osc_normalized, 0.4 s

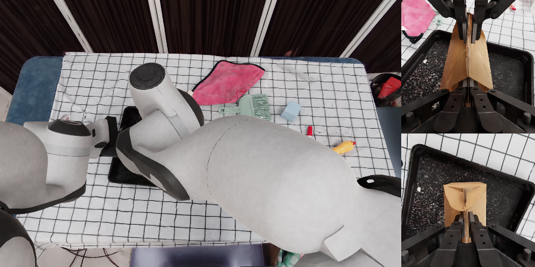R 476 81 129, 1 0 -100, -98 -19 -1, 6. L 461 156 89, 15 -72 -67, -98 -21 0, 1. Camera 193 -11 853, 38 -1 -93, -2 -100 1

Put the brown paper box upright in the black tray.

[0.011, 0.009, 0.034, 0.008, -0.010, 0.000, 0.55, -0.003, -0.010, -0.003, 0.000, 0.000, 0.000, 1.00]
